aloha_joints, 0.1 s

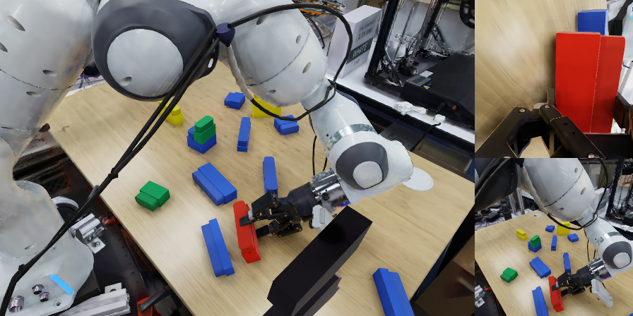R joints -28 45 5 -95 1 83 -88, 384 -158 37, -76 37 -54, -48 24 84, 57. Camera 138 -487 624, 40 62 -68, 84 -54 0
[-0.480, 0.781, 0.079, -1.651, 0.015, 1.442, -1.529, 0.65]

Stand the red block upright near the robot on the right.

[-0.480, 0.783, 0.077, -1.649, 0.016, 1.442, -1.521, 0.20]
